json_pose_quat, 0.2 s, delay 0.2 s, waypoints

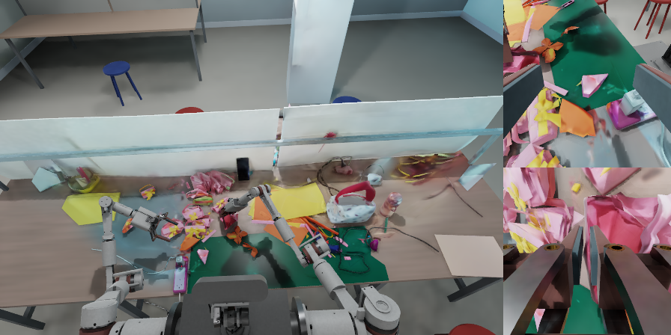R 610 108 72, 13 56 -82, 29 -81 -51, 6. L 460 317 189, -22 -82 -52, -96 28 -3, 77. Camera -116 -50 1306, 65 -1 -76, -4 -100 -2
{"right": {"position": [0.610, 0.108, 0.072], "rotation": [0.282, -0.946, -0.124, -0.104], "gripper": 0.006}, "left": {"position": [0.460, 0.317, 0.189], "rotation": [0.384, 0.519, -0.701, 0.304], "gripper": 0.077}}

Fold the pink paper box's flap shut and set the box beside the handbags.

{"right": {"position": [0.610, 0.108, 0.071], "rotation": [0.281, -0.946, -0.125, -0.101], "gripper": 0.004}, "left": {"rotation": [0.387, 0.520, -0.698, 0.304], "gripper": 0.078}}
